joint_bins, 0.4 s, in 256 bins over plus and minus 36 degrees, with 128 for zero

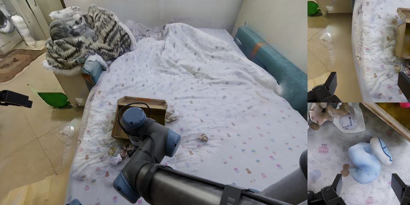R joints -34 -94 -123 -55 85 27, 367 -27 316, 5 -8 -100, 48 -87 10, 74. L joints -46 -53 -110 -84 71 41, 371 353 664, 50 2 -87, -1 -100 -3, 88. Camera 67 -63 987, 69 -1 -72, -1 -100 0

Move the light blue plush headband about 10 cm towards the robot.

127 122 123 139 128 127 215 128 128 128 128 128 128 255
